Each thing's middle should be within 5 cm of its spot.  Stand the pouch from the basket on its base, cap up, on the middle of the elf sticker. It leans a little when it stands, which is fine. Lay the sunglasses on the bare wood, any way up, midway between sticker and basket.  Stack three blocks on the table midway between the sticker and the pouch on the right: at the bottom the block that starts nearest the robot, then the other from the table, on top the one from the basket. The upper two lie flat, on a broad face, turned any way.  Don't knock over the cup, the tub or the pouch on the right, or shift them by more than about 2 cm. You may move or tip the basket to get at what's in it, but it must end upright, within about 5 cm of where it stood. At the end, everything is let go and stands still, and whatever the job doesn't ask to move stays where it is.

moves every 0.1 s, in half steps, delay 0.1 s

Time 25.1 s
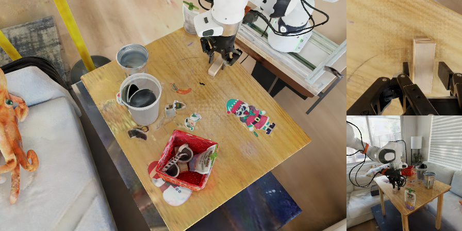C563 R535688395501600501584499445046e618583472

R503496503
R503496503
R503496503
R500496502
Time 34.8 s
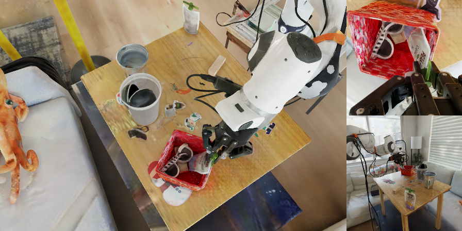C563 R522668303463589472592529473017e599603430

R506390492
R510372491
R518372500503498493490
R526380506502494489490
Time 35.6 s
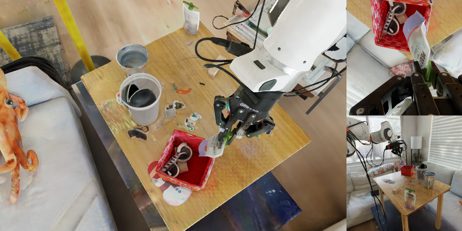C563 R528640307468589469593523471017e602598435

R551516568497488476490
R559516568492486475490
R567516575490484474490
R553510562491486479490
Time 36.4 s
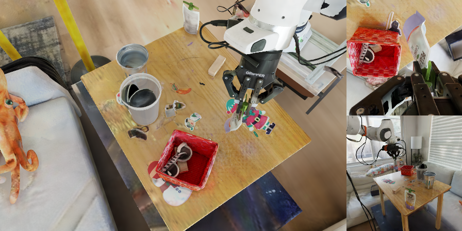C563 R540643325490592463597501476017e609588452

R553506560490488482490
R557506561487486480490
R563510568486486476490
R548506555490488482490
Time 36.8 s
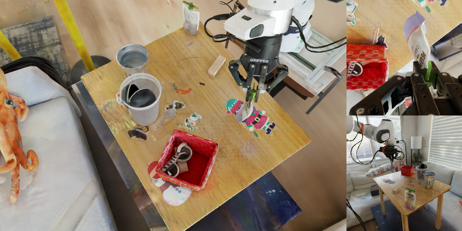C563 R548646336503591458597488480017e616584462

R548518555490488484490
R551530552490486482490
R548534546490486482490
R537548535492488485490
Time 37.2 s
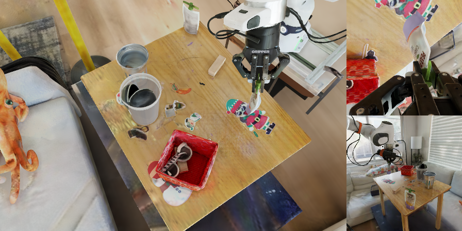C563 R554650345512589455596478483017e620583468

R528550522494490491490
R523548509493490496490
R514530497493492497490
R508522490492492500490
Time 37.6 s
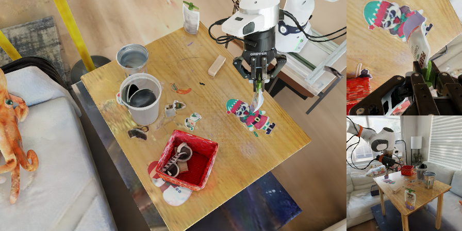C563 R557660351518588455595473485017e622583471

R505514485492494500490
R502512483492494500490
R502512481492494500490
R501510479492494502490
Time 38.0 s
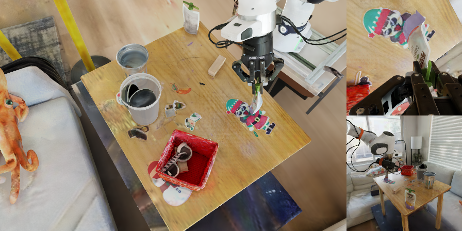C563 R558664352518587455595472485017e622583471

R501508477494494501490
R501506477494494501490
R502506475494492499490
R502504473492492500490
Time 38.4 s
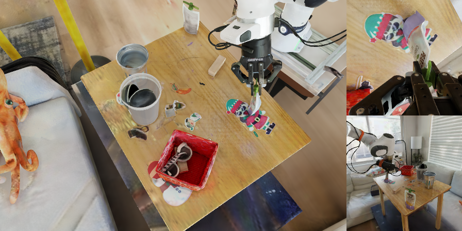C563 R558667353518588455595473485017e622583471

R501500471492492500490
R500496471494494501490
R500496471494494501490
R500496471494494501490
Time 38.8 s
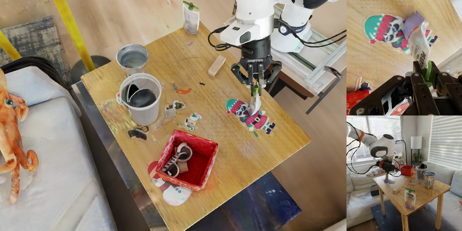C563 R558668353518587455595473486017e622583471

R500496473494494499490
R499496478
R498496484
R495496489
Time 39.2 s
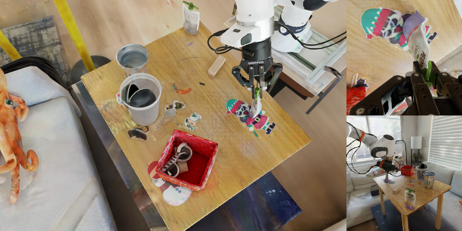C563 R559668350519586453595472488017e622583470

R497496495
hold
R500496502
R501496506
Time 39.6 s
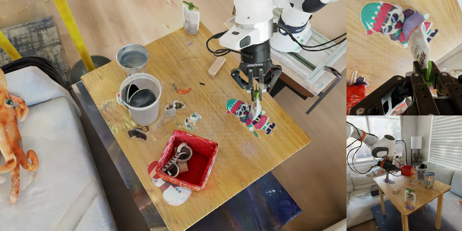C563 R558668348519586452595472489017e620583469

R501498506
R503498505
R503498505
R503498505
R503498505
R503498505
R503498505
R503498505
R501498506
R501498504
hold
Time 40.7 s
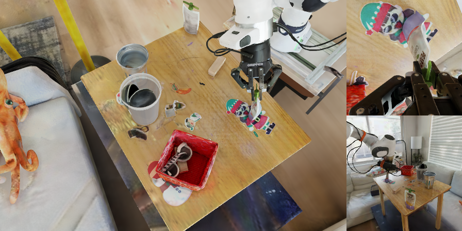C563 R558668349520586453595472489017e621583469

hold
hold
hold
R500502502502500501533
R500502502502500501533
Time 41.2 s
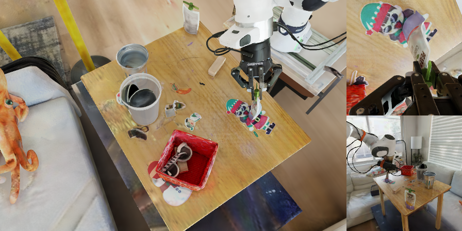C563 R558667349520586452595472489017e621583469

R500502502502500501533
R500502502502500501524
R500504502502500500515
R500504502502502500506
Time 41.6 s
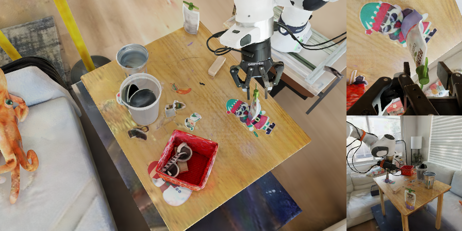C563 R558667349520586452595472489047e621583469

R499504502
R499504502
R499504502
hold
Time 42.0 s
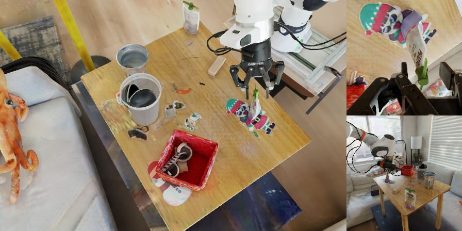C563 R558667349520586453595472489050e621583469

hold
hold
hold
R499466496
R498434492
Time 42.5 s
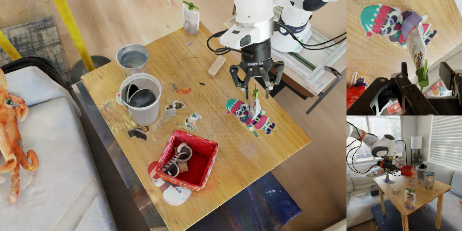C563 R558668349520586453595472488050e621583469

R487410480501502504500
R474398469503506505500
R442436446507516513494
R415478425512526518494
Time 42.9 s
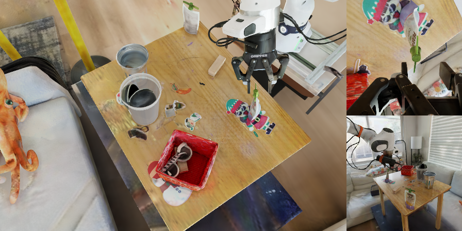C563 R556657348515587453596475485049e621583470

R394518407515532521491
R380538388516534523500
R373546379516536523492
R371544376514536524495
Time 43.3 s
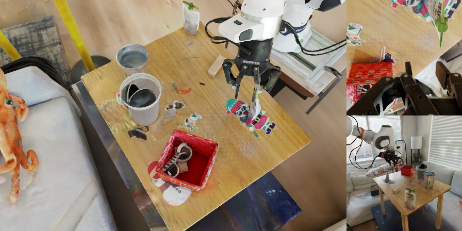C563 R544656340498592461594489468039e616585462

R373540376514536524492
R374538373514536525500
R376536373514536525492
R375538375514536525495
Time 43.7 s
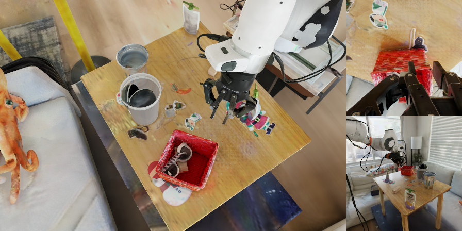C563 R526662327478593471587505451030e605591447

R388538388515532521493
R401534400515528519500
R423528417512522516500
R441520430509516514500
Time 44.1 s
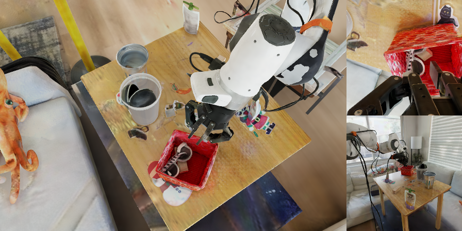C563 R511666316465592482576517438023e596604431

R460514444507510511500
R476508456506506509500
R488506466503504505500
R496506474
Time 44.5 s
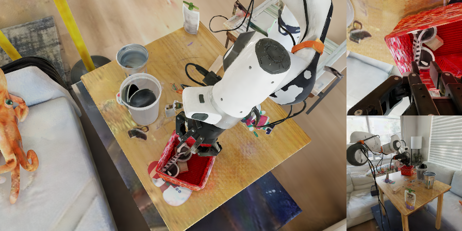C563 R504668310460591487572522434023e593613423

R501506479
R502508483
R505508485
R505508487
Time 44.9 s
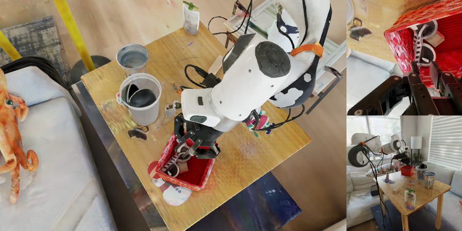C563 R504668309459590487571523433023e592616421

R504506489
R501504496
hold
R499498502
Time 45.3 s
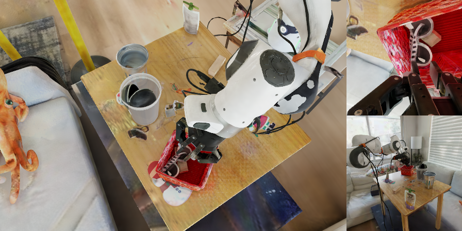C563 R504669307458590488571524434023e592618419

R499498504
hold
hold
hold
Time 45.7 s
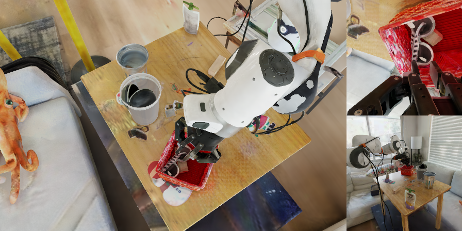C563 R504669307458590488570524433023e592618419

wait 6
R504500501
R504500501
R504500501
hold
hold
hold
hold
hold
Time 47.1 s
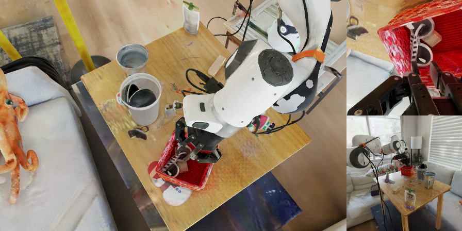C563 R504669307459590488571524434023e592618419

hold
hold
hold
hold
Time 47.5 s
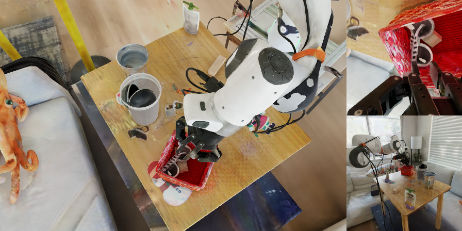C563 R504669307459590488571524434023e592617419

hold
R490528502
R485550506
R479564507
R482552504
R482542500
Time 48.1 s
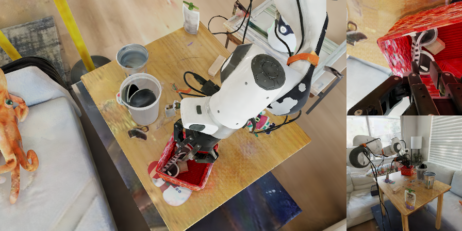C563 R503675309460591489571524434023e592617420

R483534496
R482532492
R483524490
R483524488
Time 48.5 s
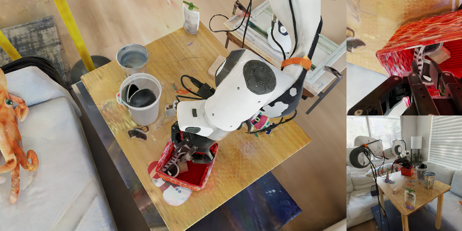C563 R502680310460591489572524434023e591617420

R480522486
R480524484
R478524485
R478526485
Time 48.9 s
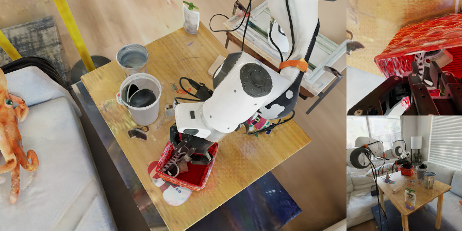C563 R501682310460591489572523434023e590618420

R477524483
R480518484
R482512484
R484506483497502505500
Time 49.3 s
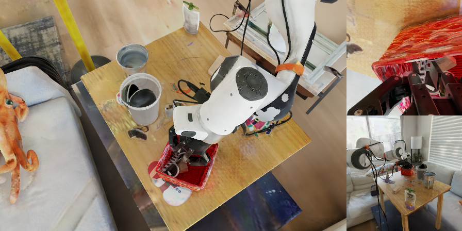C563 R500685310460591489572523434023e590619419

R484504483497502505500
R484504483497502505500
R484504483497502505500
R484504485499502504477
R487504489499504504477
R492502492499502504479
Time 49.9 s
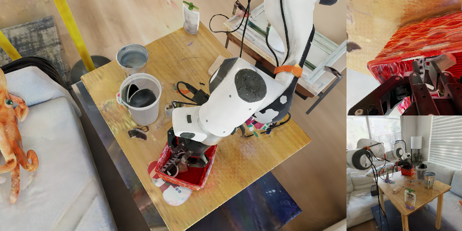C563 R499686309460591488571523434016e589620419

R497498495500502502489
R501496498500502502493
R504496499500502502493
R505498503502502500493
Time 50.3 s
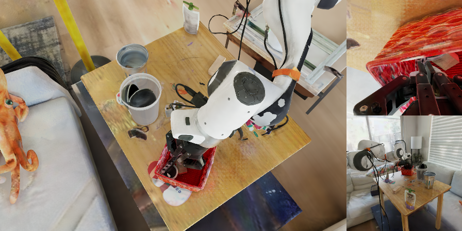C563 R498686307458590488571524433007e589622418

R503498505
R501498506
R500500508
R502500508
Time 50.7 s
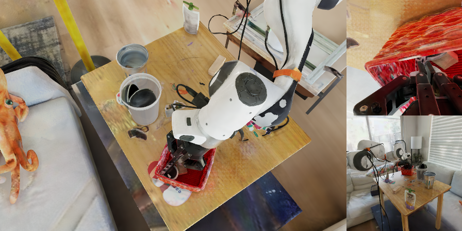C563 R498686307458590488570524433007e589622417

R501502506
R501500504
hold
hold
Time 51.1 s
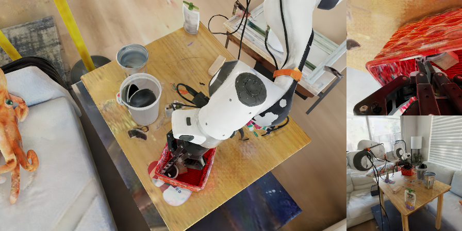C563 R498686308458590489570524433007e589622417

R510468500499496502493
R518436498497492503493
R526406498495488503493
R533384499495486503493
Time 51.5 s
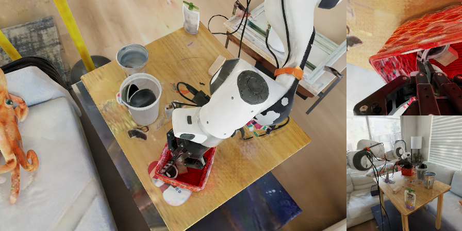C563 R498682307457590488570524433007e590621418

R535366508497484503493
R536356514497482503493
R531348519497480503493
R528342522497478503493
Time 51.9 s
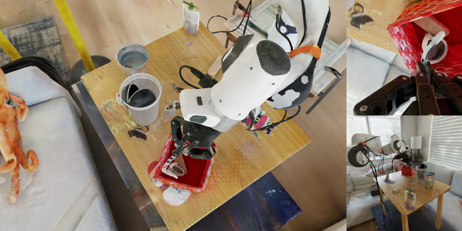C563 R501663307455588483573525436007e592615421

R534370533506470499493
R544402541515462494493
R552450546524454490493
R554482547530452489493
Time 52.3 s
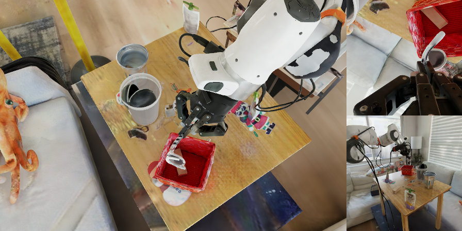C563 R505643312455588481579529446007e595608426

R556502547532450488493
R558510548534450488493
R561512550534450488493
R561510551534450488493
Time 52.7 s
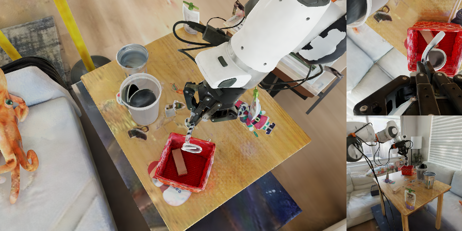C563 R511642319462592489589533470007e596606428

R562508555535450490493
R563508557535450490493
R561508560535450492493
R559508560537450491493
